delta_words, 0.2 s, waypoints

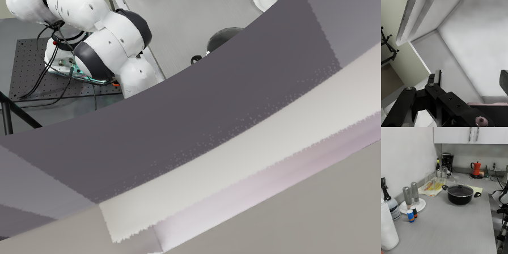R -287 1274 383, -76 64 -13, 64 70 -30, 75. Camera 1100, 0 92 38, 100 0 0

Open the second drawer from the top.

R right 37 up 36 near 17 tipnear 7 ccw 3 tipright 8 open 1
